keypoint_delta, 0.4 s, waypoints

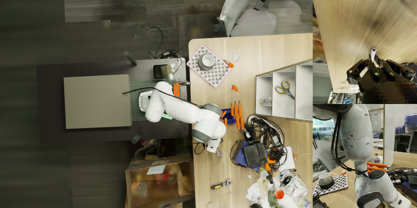R 384 1980 -339, 18 92 -36, 90 0 44, 15. Camera 1996, -4 100 -1, 100 4 0

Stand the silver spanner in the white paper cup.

R497447499513499505486499491
